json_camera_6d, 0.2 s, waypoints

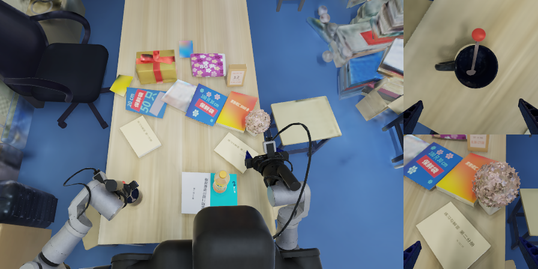R 240 62 1097, -16 -50 85, 98 -19 7, 103. L -322 250 1081, -10 16 98, 78 -60 17, 103. Camera 1275, -1 -40 -92
{"right": {"position": [0.240, 0.062, 1.097], "rotation": [-0.131, -0.844, -0.521, 0.979, -0.194, 0.068], "gripper": 0.103}, "left": {"position": [-0.322, 0.250, 1.081], "rotation": [-0.617, -0.784, 0.065, 0.781, -0.600, 0.171], "gripper": 0.103}}

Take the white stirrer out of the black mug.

{"right": {"position": [0.240, 0.062, 1.097], "rotation": [-0.131, -0.844, -0.521, 0.979, -0.194, 0.068], "gripper": 0.103}, "left": {"position": [-0.324, 0.247, 1.093], "rotation": [-0.598, -0.801, 0.017, 0.791, -0.587, 0.175], "gripper": 0.062}}
